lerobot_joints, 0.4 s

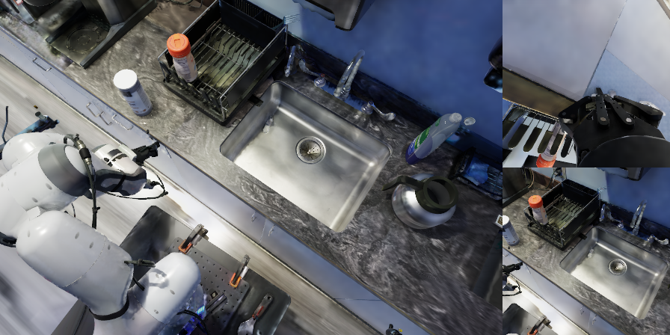R joints 79 41 -19 -125 -107 142 134, 395 418 126, 82 3 -56, -32 85 -42, 0. Camera 146 -168 1240, 30 19 -93, 52 -85 0
{"j1.pos": 79.2, "j2.pos": 40.6, "j3.pos": -19.3, "j4.pos": -125.3, "j5.pos": -106.6, "j6.pos": 141.7, "j7.pos": 134.2, "grip.pos": 0}

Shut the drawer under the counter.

{"j1.pos": 79.4, "j2.pos": 40.4, "j3.pos": -19.4, "j4.pos": -125.5, "j5.pos": -106.6, "j6.pos": 141.8, "j7.pos": 134.2, "grip.pos": 0}
